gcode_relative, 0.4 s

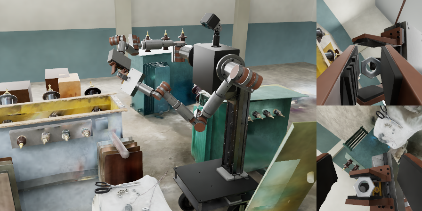R 613 -3 533, 32 71 -63, -81 -14 -57, 56. L 607 33 538, 54 -79 29, -56 -9 82, 18. Camera 986 1739 978, -32 -88 -34, -94 34 0

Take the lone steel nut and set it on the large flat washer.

T1 G91 G1 X0.0 Y0.0 Z0.0 A0.0 B0.0 C0.0 S55.9
T2 G91 G1 X-0.5 Y-0.7 Z0.3 A0.2 B0.0 C-0.1 S14.2
